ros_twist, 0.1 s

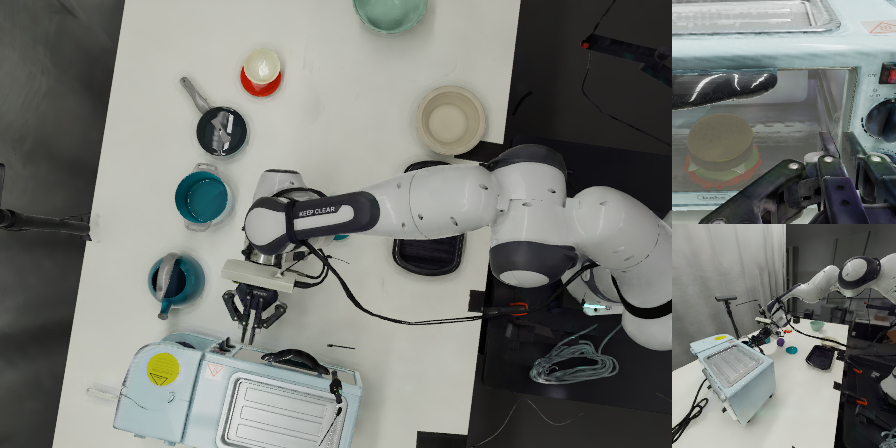R 727 221 146, 9 95 -29, 100 -10 -1, 11. Camera 585 52 1378, 0 -6 -100, -99 -13 1

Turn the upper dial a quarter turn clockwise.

twist: {linear: {x: 0.106, y: -0.012, z: -0.003}, angular: {x: 0.29, y: -0.04, z: -0.16}}
gripper: {position: 0.034}
